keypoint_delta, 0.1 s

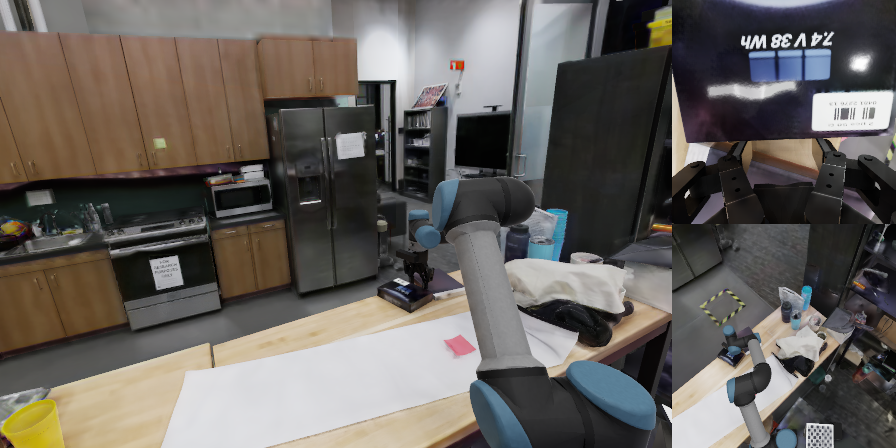R 290 640 1171, 0 100 0, -60 0 80, 55. Camera 677, -2 30 95, 100 6 0

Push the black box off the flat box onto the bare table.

R491504492502499496498499504
